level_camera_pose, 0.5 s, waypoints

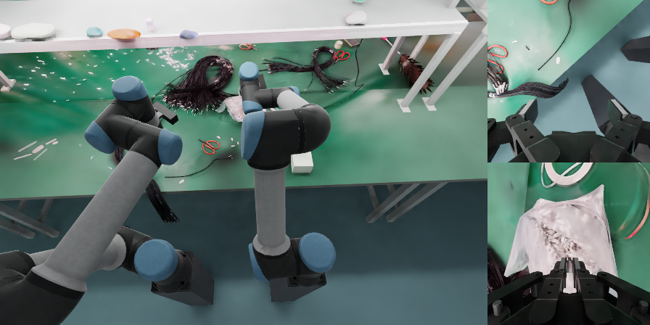R 8 912 927, -1 93 38, 24 37 -90, 8. L -288 729 501, 2 100 1, 77 -1 -64, 85. Camera 1049, -1 85 53, 100 1 0
R502728482499593538524537410008 L428682375502600501577499436085

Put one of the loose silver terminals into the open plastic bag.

R502743486499593538524537410000
